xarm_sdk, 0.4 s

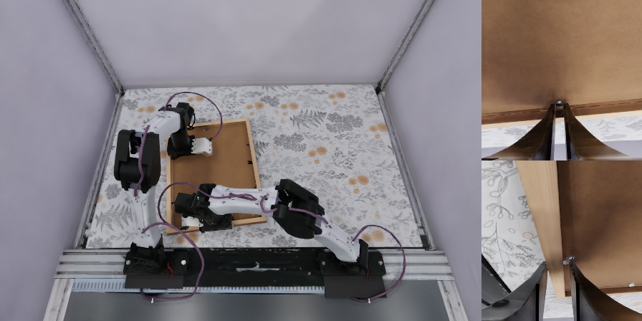R 129 79 21, 6 -7 -100, 99 9 6, 24. L 386 290 21, -2 7 -100, -100 -1 2, 7. Camera -158 19 959, 49 2 -87, 1 -100 -2
right.set_servo_cartesian([129.5, 78.9, 20.6, 176.7, 4.6, 95.2])
right.set_gripper_position(230)
left.set_servo_cartesian([385.6, 290.4, 20.6, 178.6, 4.1, -89.3])
left.set_gripper_position(71)

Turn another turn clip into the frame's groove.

right.set_servo_cartesian([100.8, 109.0, 21.5, 180.1, 0.5, 90.0])
right.set_gripper_position(0)
left.set_servo_cartesian([385.6, 283.6, 19.6, 179.7, 1.1, -92.1])
left.set_gripper_position(0)
